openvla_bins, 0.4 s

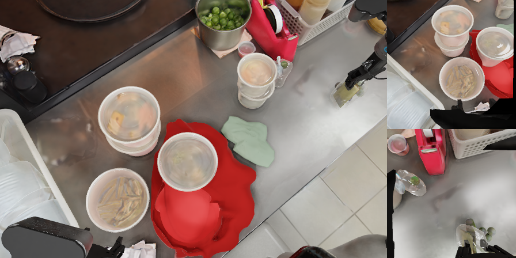R 415 -117 773, 0 35 94, 94 -33 12, 24. L -172 205 558, 6 -8 99, 97 25 -4, 58. Camera 792, 0 -35 -94

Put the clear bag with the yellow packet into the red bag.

119 114 72 128 128 128 0 128 128 128 128 128 128 234
